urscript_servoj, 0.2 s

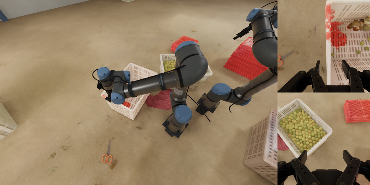R joints -158 -80 -92 -87 119 -67, 265 -589 601, 49 15 -86, 26 -96 -2, 88. L joints -45 -99 -104 -70 87 28, 398 575 342, 4 -6 -100, 49 -87 7, 54. Camera -135 668 1096, 51 -31 -80, -52 -86 0
servoj([-2.7514, -1.3974, -1.6024, -1.5215, 2.0794, -1.1713]) # right
rq_move(0) # right
servoj([-0.7897, -1.7219, -1.8080, -1.2166, 1.5120, 0.4894]) # left
rq_move(99) # left

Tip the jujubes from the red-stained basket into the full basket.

servoj([-2.7510, -1.3947, -1.6047, -1.5218, 2.0795, -1.1715]) # right
servoj([-0.7886, -1.7194, -1.8124, -1.2150, 1.5106, 0.4908]) # left
rq_move(98) # left
